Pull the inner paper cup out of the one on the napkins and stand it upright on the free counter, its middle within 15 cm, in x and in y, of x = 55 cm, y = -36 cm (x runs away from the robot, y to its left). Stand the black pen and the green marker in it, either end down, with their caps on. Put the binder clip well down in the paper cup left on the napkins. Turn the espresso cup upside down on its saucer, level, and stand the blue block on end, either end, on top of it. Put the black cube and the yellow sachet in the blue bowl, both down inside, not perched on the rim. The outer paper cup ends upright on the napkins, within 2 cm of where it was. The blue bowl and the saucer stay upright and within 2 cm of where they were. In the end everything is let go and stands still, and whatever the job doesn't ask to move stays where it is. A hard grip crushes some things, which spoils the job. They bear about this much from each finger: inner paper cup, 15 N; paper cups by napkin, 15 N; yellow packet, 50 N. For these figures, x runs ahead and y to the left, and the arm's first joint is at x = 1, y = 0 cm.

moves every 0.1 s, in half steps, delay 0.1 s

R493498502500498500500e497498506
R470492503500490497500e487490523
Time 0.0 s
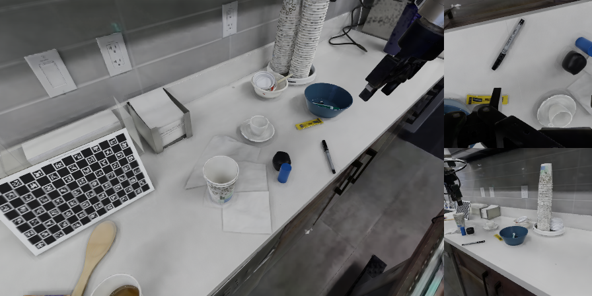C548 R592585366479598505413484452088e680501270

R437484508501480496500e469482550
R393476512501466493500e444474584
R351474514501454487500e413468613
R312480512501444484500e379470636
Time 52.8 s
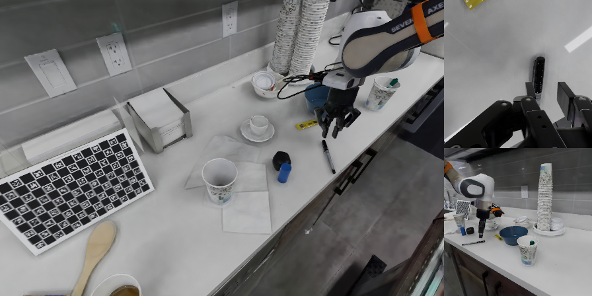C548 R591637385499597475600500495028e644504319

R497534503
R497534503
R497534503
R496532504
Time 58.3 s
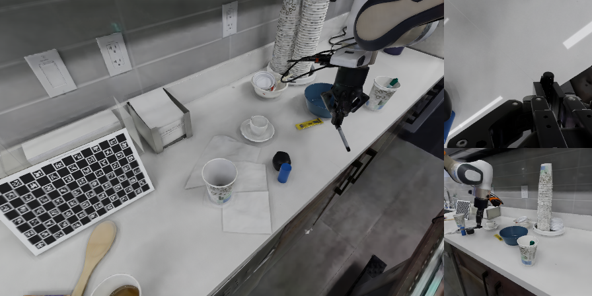C548 R591621384499597474600499495013e649500312

R497502503
R497502503
R497502503
R497502503
R497502503
R499502501
R497502500
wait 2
R507474507506502500490
R515444513511508499490
R530402524521514497490
R541366529530518497490
R557348532532522494490
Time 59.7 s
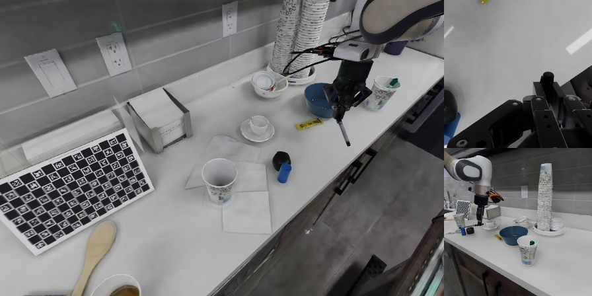C548 R592612388497598481600501490013e652499307

R568344529531526493490
R580372531524532492490
R587402535518534492490
R589440539511536491490
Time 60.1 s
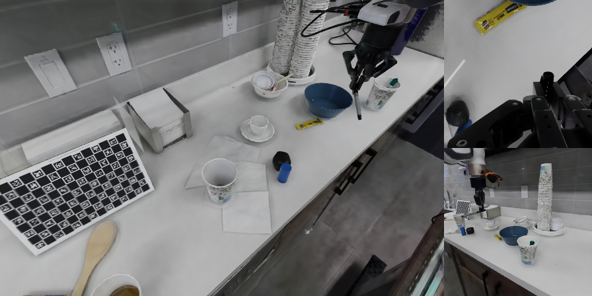C548 R600591395497600497597503478013e658497296

R587464543505536491490
R583484545501536493490
R581490548498536493490
R577492552498536493490
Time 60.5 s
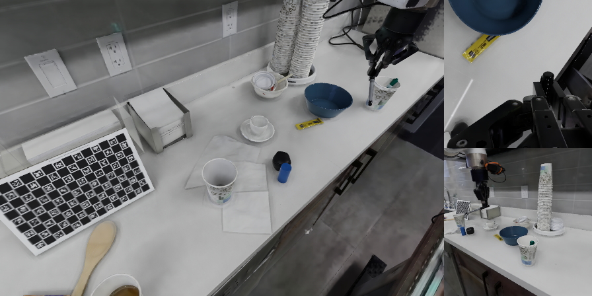C548 R611588400497600501593503463013e660496293

R575492557497538495490
R573494560497538495490
R573496562497536495490
R572496564495536493490
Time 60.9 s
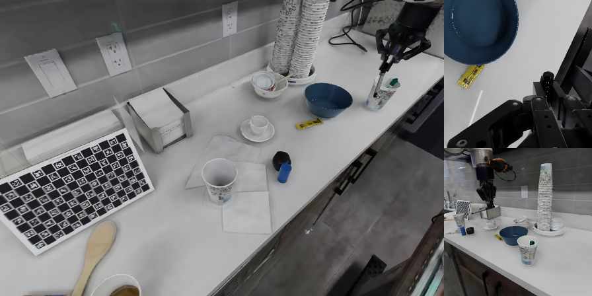C548 R622587407497600501585503448013e661496295

R572496564495536493490
R573496565495536493490
R573496565494536495490
R574496564497536492490
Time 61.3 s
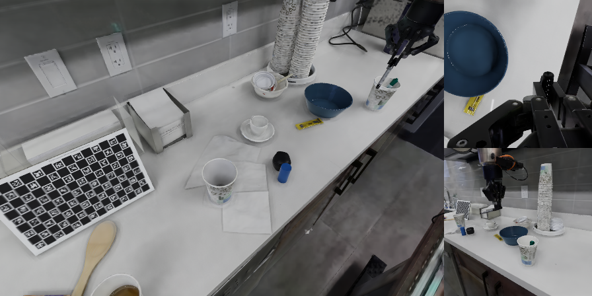C548 R633587416498600502574503432013e660497300

R574496564498538490490
R573496562506536481490
R573496562511536475490
R561496557519532466490
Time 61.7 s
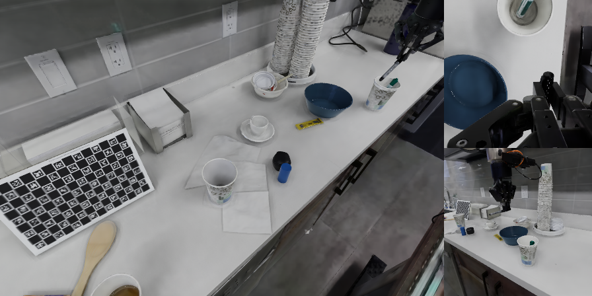C548 R644587424504600504561501421013e660497304

R553496552525528460490
R539496543527522455490
R527500532529516453490
R518502524529514453490
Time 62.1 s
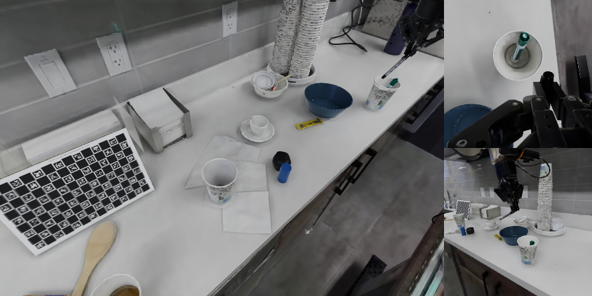C548 R653587431526596515551500414013e659498305

R515502522529512453490
R517500520529512453490
R518498522530510452490
R518498522528510450490
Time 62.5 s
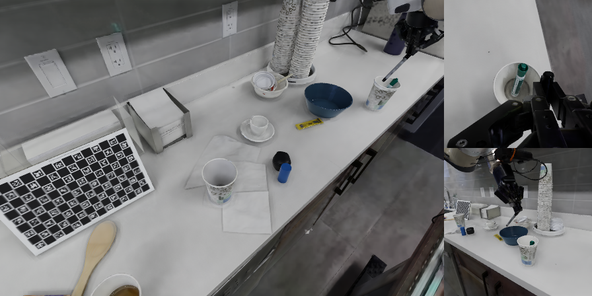C548 R655587433548584526548500412013e658498306

R520496520528512450490
R521496519527512449490
R522494520527514449490
R520512520526512453490
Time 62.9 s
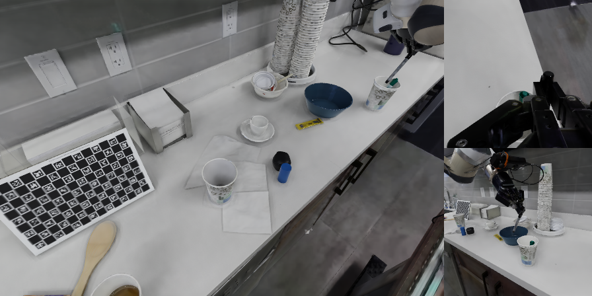C548 R658587435565568533545500411013e656499309

R517532520523512456490
R511554518517508469490
R506570514512506481490
R502574513509504490490
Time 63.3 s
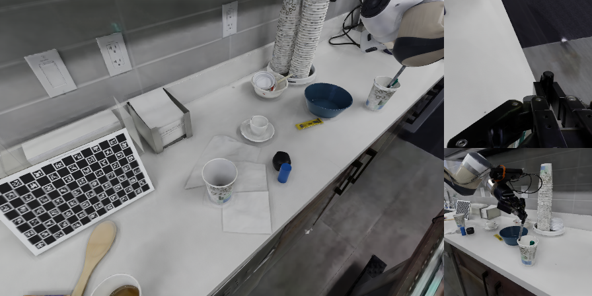C548 R660595436578552535542499409013e652501317

R503572511508504494490
R501570511507502495490
R499570513507502495490
R498560514507500498490
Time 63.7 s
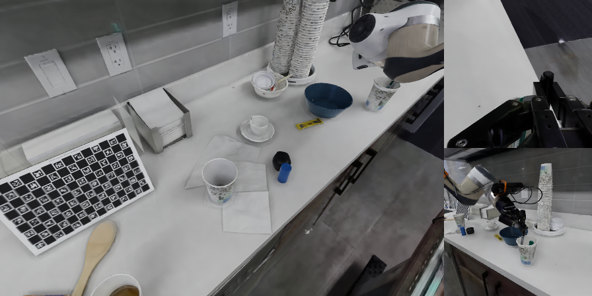C548 R661607436580550534540498408013e650504323

R497550516507500498490
R497530516507500498490
R498512517507500498490
R498498517507498498490
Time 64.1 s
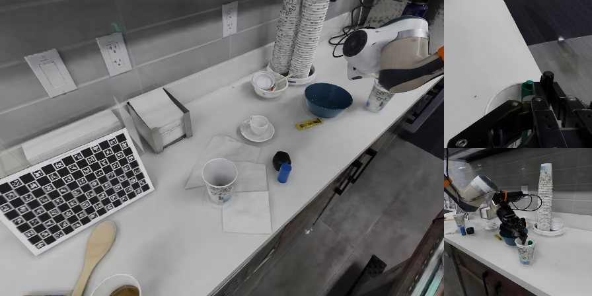C548 R661614435580550533539498408013e649506327

R497494519507498498490
R498492517507498498514
R498492517507500498511
R498494514507500498511
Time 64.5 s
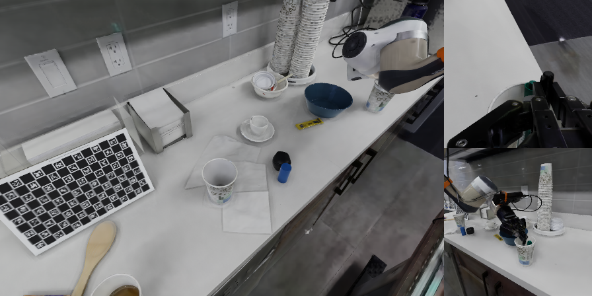C548 R661614436580550534540499408021e649507327

R499496513
R499498510
R500502506
R486476495500500500522
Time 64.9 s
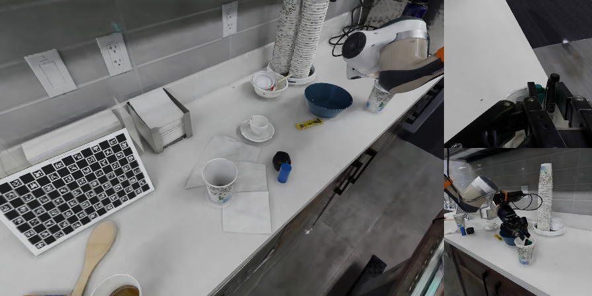C548 R661613437580549536540501408024e649507328

R469450486499500499522
R465404482499500499519
R467368474497502500510
R477358469
